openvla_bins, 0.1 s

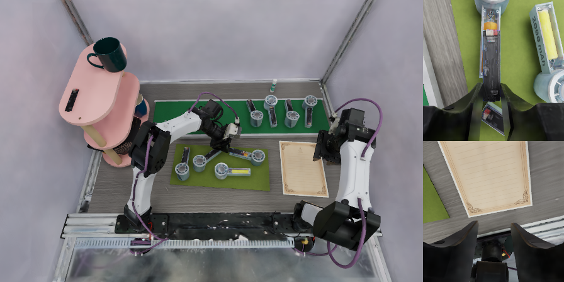R 406 66 853, 11 19 98, 96 25 -16, 43. L 71 29 1015, 73 52 44, -25 81 -53, 22. Camera 966, -2 -49 -87

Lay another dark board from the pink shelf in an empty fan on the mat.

128 128 128 128 128 128 126 128 129 128 127 128 128 23
